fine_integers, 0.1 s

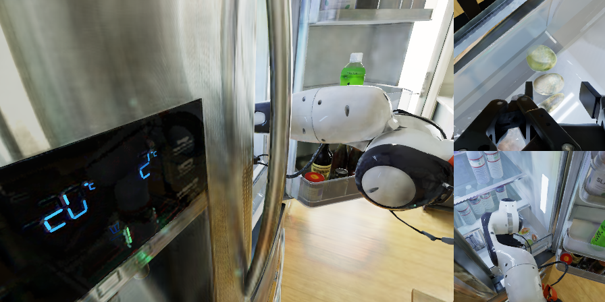R 675 -16 98, -32 29 -90, 57 82 6, 54. Camera 321 450 581, 52 -74 -42, -82 -57 -3
67474,-1584,9791,-8019,-26086,-2599,5414

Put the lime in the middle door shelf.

64887,-340,6274,-8129,-24597,-1365,5390
